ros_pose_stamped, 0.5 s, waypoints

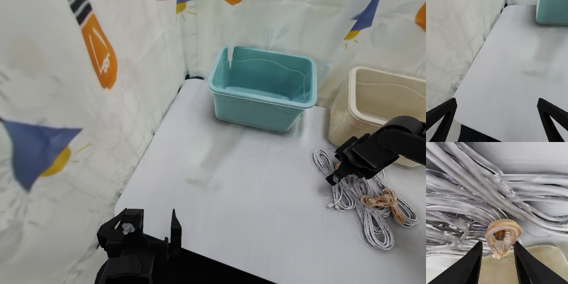R 452 -394 26, 22 -33 -92, 82 57 0, 37. L 289 162 120, 85 7 -53, 1 -99 -12, 99. Base. Camera 218 24 557, 50 0 -86, 0 -100 0
right_pose: {position: {x: 0.4516, y: -0.3939, z: 0.0257}, orientation: {x: 0.454, y: 0.868, z: -0.095, w: 0.177}}
right_gripper: {position: 0.0375}
left_pose: {position: {x: 0.2891, y: 0.1622, z: 0.1196}, orientation: {x: -0.874, y: 0.027, z: -0.482, w: 0.055}}
left_gripper: {position: 0.0991}
base: {forward: 0.0000, left: 0.0000, turn_left: 0.000}

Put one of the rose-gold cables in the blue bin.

right_pose: {position: {x: 0.4528, y: -0.3929, z: 0.0254}, orientation: {x: 0.452, y: 0.868, z: -0.092, w: 0.185}}
right_gripper: {position: 0.0344}
left_pose: {position: {x: 0.2896, y: 0.1622, z: 0.1191}, orientation: {x: -0.875, y: 0.023, z: -0.480, w: 0.052}}
base: {forward: -0.0001, left: 0.0000, turn_left: -0.001}
